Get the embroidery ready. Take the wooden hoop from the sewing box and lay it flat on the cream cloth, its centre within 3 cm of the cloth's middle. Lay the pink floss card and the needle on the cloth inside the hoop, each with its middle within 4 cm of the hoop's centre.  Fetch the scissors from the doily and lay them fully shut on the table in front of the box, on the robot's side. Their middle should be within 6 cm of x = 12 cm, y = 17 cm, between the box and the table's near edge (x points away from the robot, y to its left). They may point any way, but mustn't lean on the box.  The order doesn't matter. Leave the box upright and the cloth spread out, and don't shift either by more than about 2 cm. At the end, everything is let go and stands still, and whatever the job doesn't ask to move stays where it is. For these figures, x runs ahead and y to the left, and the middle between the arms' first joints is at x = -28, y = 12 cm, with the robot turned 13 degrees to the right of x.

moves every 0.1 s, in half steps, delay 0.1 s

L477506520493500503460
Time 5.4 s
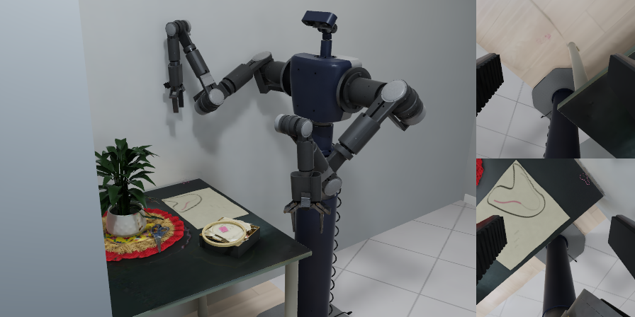C520 R439634749503600503516496599073e477617738 L556687579508600502403507522074e578663626

L453514541487498506460
L435522565482498505470
L422526577478500507489
L416528586478502507500e519536558
L419528585478500507500e526534529
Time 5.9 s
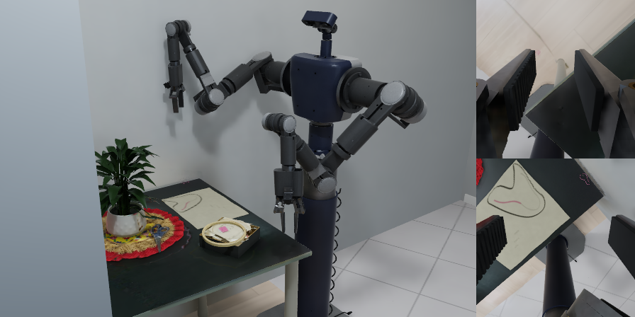C520 R439634749503600503516496599073e477617738 L540691592503599485402506518030e578667638

L423526576477502506500
L422526577477502506500
L420526579478500507500e503506509
L420526576479500505500e493496500
L428528565481502504500
